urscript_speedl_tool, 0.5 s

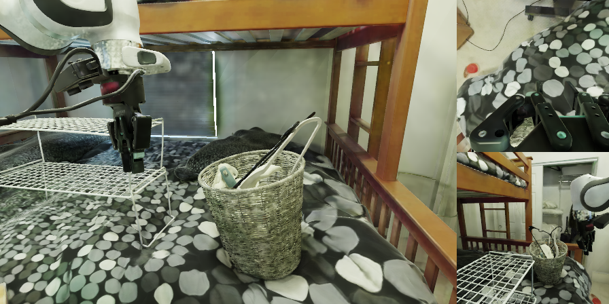R -181 178 480, 8 97 -22, -69 22 69, 35. Camera 524, 0 30 95, 100 1 0

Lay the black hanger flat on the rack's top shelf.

speedl(in_tool([-0.100, -0.025, -0.048, 0.07, -0.15, -0.01]), a=5)
rq_move(152)
